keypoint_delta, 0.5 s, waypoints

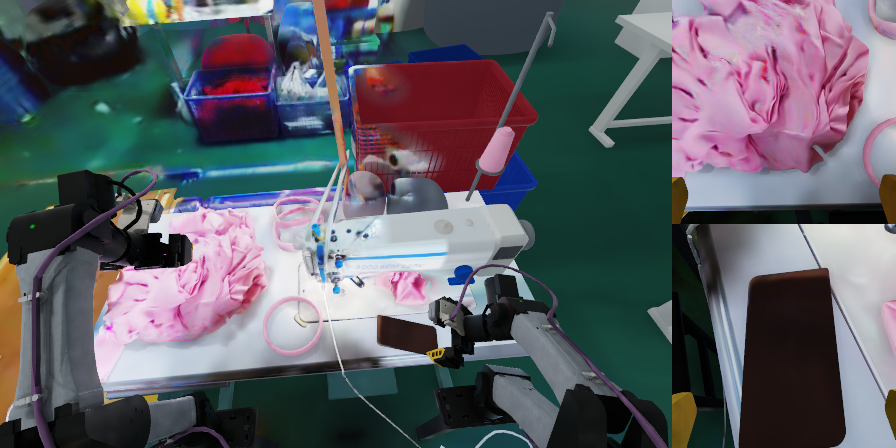R 210 748 259, -73 67 16, 22 0 98, 93. L -371 514 338, -4 90 44, 100 1 7, 93. Camera 907, -2 78 62, 100 3 0

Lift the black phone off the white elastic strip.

R496538502500502503504502502
